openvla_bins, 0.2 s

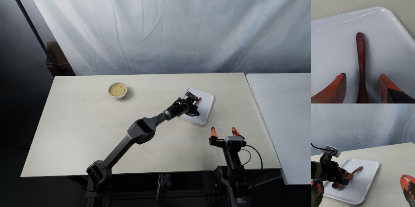R 328 129 884, -1 -75 67, 99 6 8, 100. L 241 11 1177, 54 -10 83, 70 60 -38, 37. Camera 1021, 1 -54 -84

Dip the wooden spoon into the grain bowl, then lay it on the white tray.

128 128 128 128 128 128 255 112 128 98 128 127 127 153
